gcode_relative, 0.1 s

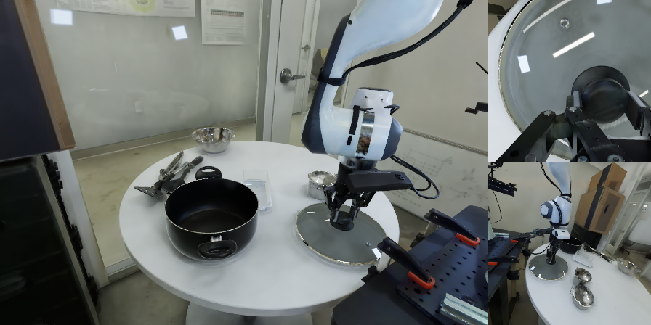R 361 -1 66, 0 -1 -100, 46 89 -1, 46. Camera 42 555 515, 73 -51 -45, -56 -83 3

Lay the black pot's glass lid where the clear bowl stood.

G91 G1 X0.2 Y0.8 Z-2.5 A0.0 B0.0 C0.0 S5.9
